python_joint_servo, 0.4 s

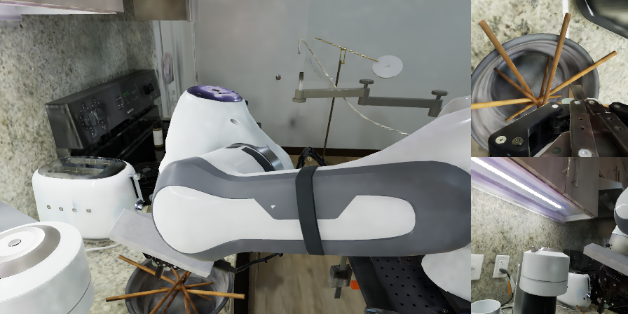R joints 86 72 -79 -121 85 127 62, 615 108 94, 33 -8 -94, 93 -12 34, 0. Camera 462 489 491, 4 -91 -41, -100 -5 0
arm.servo_j([1.504, 1.250, -1.377, -2.109, 1.477, 2.224, 1.090])
arm.gripper.move(0.000)

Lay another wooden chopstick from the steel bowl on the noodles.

arm.servo_j([1.291, 1.125, -1.279, -2.051, 1.634, 2.074, 1.053])
arm.gripper.move(0.043)
